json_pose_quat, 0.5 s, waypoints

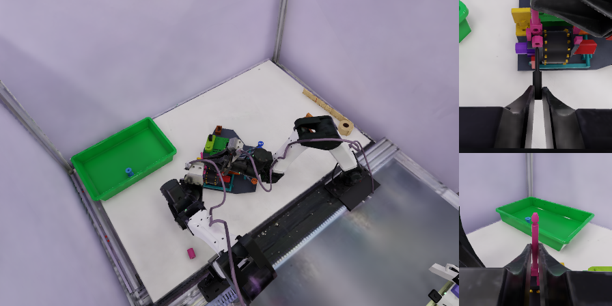R 335 151 177, 72 64 27, 67 -74 -1, 7. L 285 222 121, 59 -65 -48, -74 -67 -1, 12. Camera -167 411 1055, 45 -33 -83, -60 -80 0
{"right": {"position": [0.335, 0.151, 0.177], "rotation": [0.289, -0.565, -0.211, -0.743], "gripper": 0.007}, "left": {"position": [0.285, 0.222, 0.121], "rotation": [0.203, 0.783, -0.353, 0.470], "gripper": 0.012}}

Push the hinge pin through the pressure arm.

{"right": {"position": [0.332, 0.152, 0.171], "rotation": [0.287, -0.568, -0.215, -0.741], "gripper": 0.000}, "left": {"position": [0.286, 0.222, 0.120], "rotation": [0.203, 0.786, -0.348, 0.468], "gripper": 0.000}}
